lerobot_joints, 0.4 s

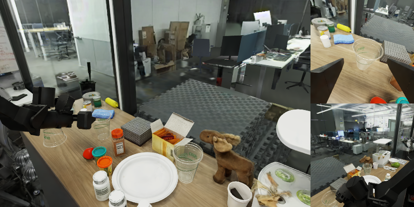R joints 34 125 71 26 16 -1, 498 282 131, 86 25 -45, 35 -93 15, 86. Camera 223 -361 510, 65 61 -44, 68 -73 -1
{"j1.pos": 34.3, "j2.pos": 124.9, "j3.pos": 71.0, "j4.pos": 26.1, "j5.pos": 16.2, "j6.pos": -1.3, "grip.pos": 100}

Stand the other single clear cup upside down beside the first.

{"j1.pos": 33.4, "j2.pos": 125.5, "j3.pos": 72.1, "j4.pos": 25.2, "j5.pos": 16.2, "j6.pos": 8.5, "grip.pos": 100}
